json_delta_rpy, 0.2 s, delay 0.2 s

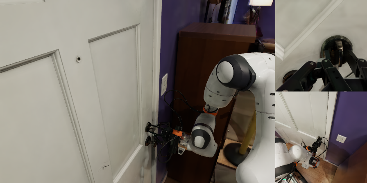R 560 -16 -72, 93 36 0, 26 -65 72, 35. Camera 21 501 623, 68 -53 -51, -63 -77 -3

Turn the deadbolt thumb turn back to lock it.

{}
